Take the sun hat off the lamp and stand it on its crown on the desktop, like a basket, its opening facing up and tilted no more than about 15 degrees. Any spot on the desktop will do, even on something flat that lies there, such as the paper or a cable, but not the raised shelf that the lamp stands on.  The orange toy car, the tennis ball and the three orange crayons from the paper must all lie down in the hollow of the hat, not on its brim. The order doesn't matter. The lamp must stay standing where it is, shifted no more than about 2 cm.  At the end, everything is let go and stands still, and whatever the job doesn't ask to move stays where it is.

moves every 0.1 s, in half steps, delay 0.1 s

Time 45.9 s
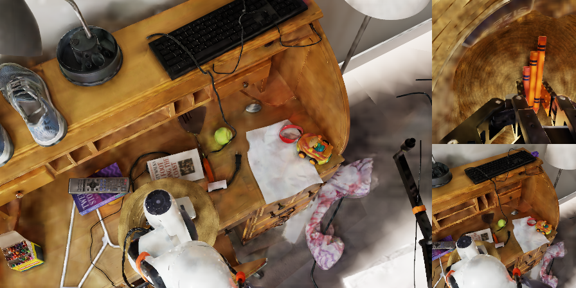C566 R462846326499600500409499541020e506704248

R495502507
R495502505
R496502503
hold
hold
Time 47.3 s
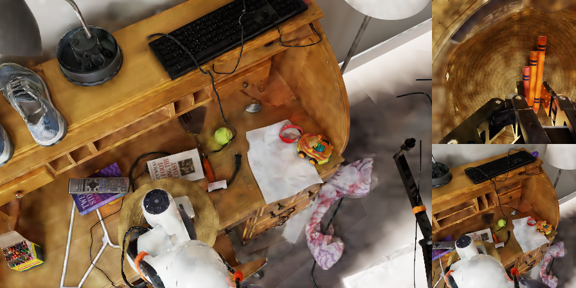C566 R461846327500600500409500542020e505704249

R502498498498500498520
R502498498498500500513
hold
hold
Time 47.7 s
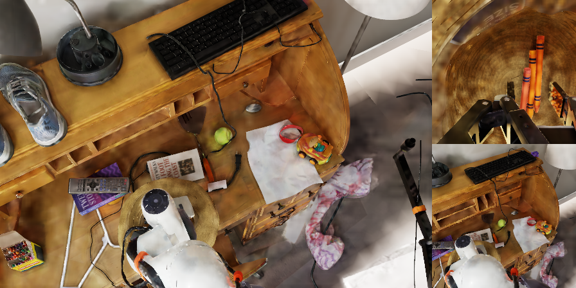C566 R461846327500600500409500542040e505704249

hold
hold
hold
hold
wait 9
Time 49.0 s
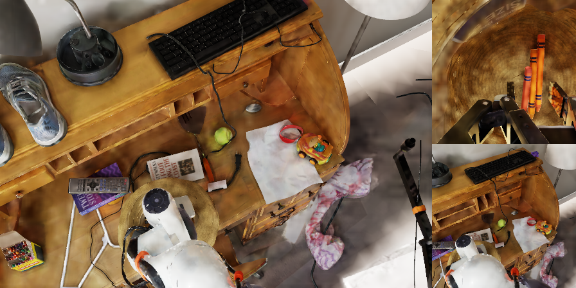C566 R462846327500600500409500542040e505704248

hold
R498450498
R498402498
R500360500
R504336499502498500500
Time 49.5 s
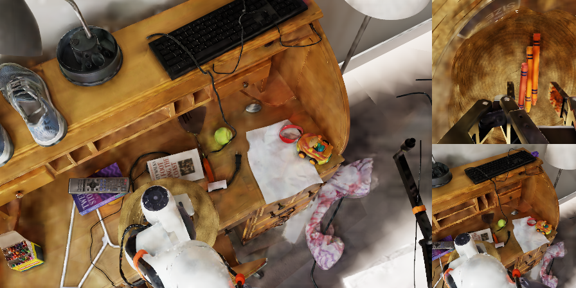C566 R461837327500600499409500542040e507700245

R542354514501486496500
R579384529500474490500
R598430540500470490500
R603466549502470487500
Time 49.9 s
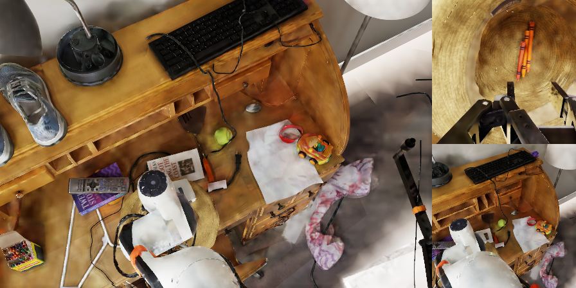C566 R468815330502600499406502533040e511692237

R602488551502472487500
R575498540502478487500
R571498541504478487540
R572498547504476487540
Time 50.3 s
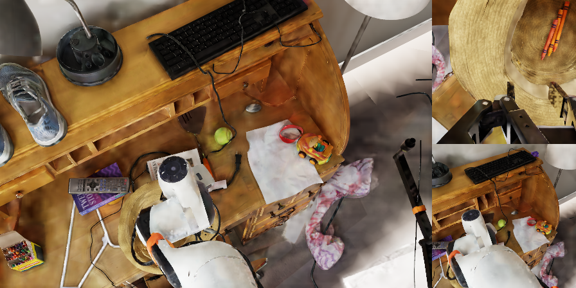C566 R481812336505600500402505521043e515691236

R582496553503474485540
R571500547502480487532
R575502550502480487523
R578506554504478487514
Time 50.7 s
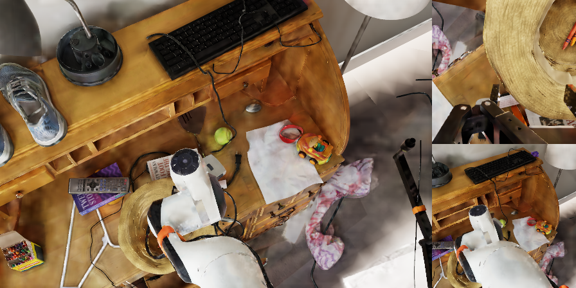C566 R491810340509600501401509511080e517691237

R587506560503474485505
R572508553502480487500
R574510555502478487500
R576510556502476487500
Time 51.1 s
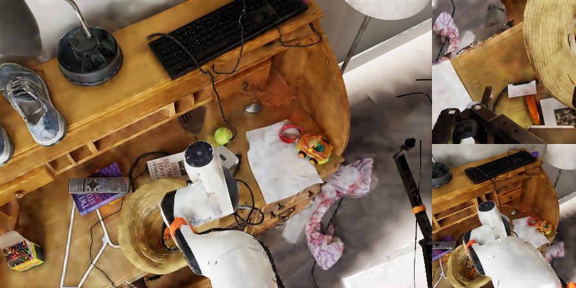C566 R502809346512599503401512500084e519692239

R585510561503474485500
R572510553504480487500
R574512555504480487500
R577512558504476487500
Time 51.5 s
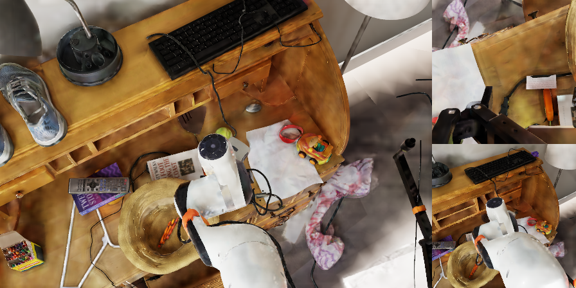C566 R512809351515599505402516490084e521694242

R586512564503474485500
R572512557504478487500
R575514559504478487500
R578516562504476487500
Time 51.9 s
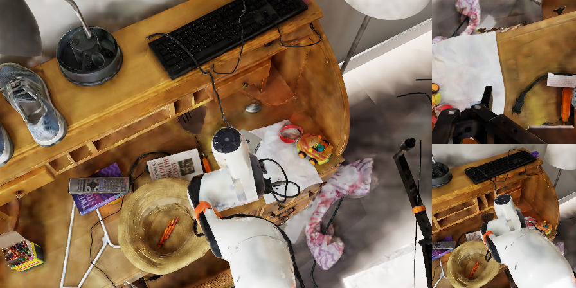C566 R523809357519598506404519479084e524696244

R585516567505474485500
R571516561506478487500
R574518563506478487500
R576520566506476487500
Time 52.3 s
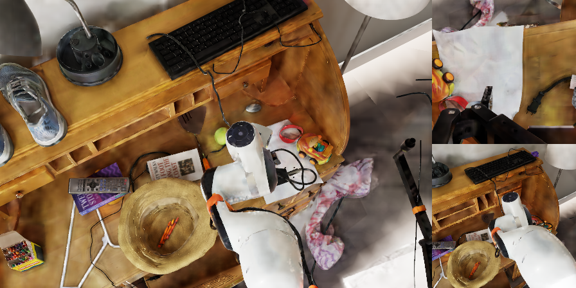C566 R534809362522597508408523469084e526698247

R586520573507472486500
R572520565508478488500
R574522565506478489500
R576524566506476487500
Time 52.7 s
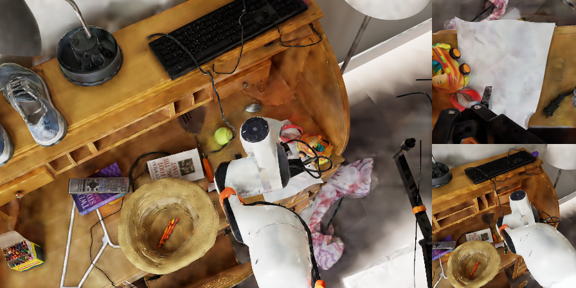C566 R545810368524597510412526459084e529701251

R584524573507472486500
R570522566507476486500
R574526565507476486500
R576528566506474487500
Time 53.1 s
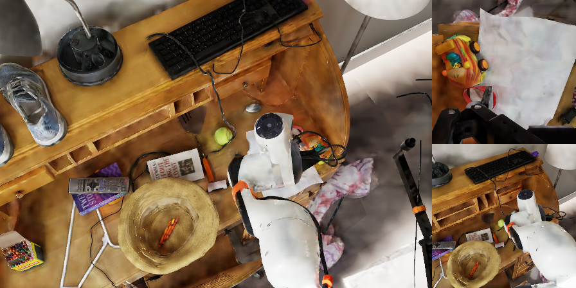C566 R555812373526596514418529450084e533705254

R584530573505472485500
R572528565507478486500
R572534567507478486500
R574538567507474486500
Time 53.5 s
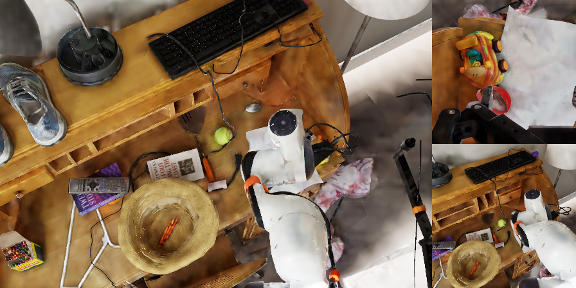C566 R565814379527595517425532442084e536710258

R577540570507472486500
R568538564507476486500
R556542558506480489500
R541546553506482489500
